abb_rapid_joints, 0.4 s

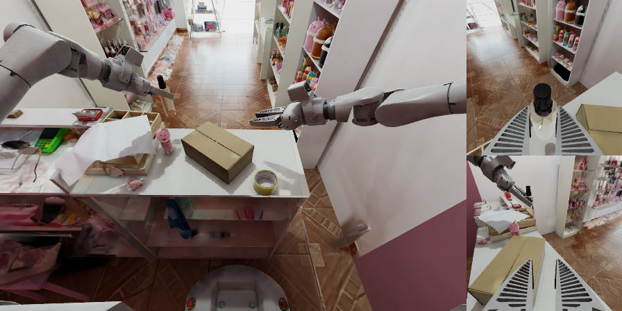R joints 58 -56 -145 -97 85 16 21, 634 -59 200, 44 78 -45, 87 -49 0, 42. L joints -2 58 37 -82 -45 53 -34, 752 301 228, 63 -40 -67, -54 -84 0, 48. Base. Head 0 48. Camera 61 27 624, 67 0 -74, 1 -100 0
T_ROB_R: MoveAbsJ [58.1,-55.9,-144.9,-97.4,84.5,15.7,20.7], vmax, fine, tool0;
T_ROB_R: g_MoveTo 42.4;
T_ROB_L: MoveAbsJ [-1.8,58.0,36.9,-82.2,-44.7,52.9,-34.2], vmax, fine, tool0;
T_ROB_L: g_MoveTo 48.1;
Set_base [0.0,0.0,0.0];
Set_head [0.0,47.7];

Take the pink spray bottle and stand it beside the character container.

T_ROB_R: g_MoveTo 42.3;
T_ROB_L: MoveAbsJ [0.4,57.6,37.1,-81.1,-44.7,50.0,-33.6], vmax, fine, tool0;
T_ROB_L: g_MoveTo 37.1;
Set_head [0.0,47.6];
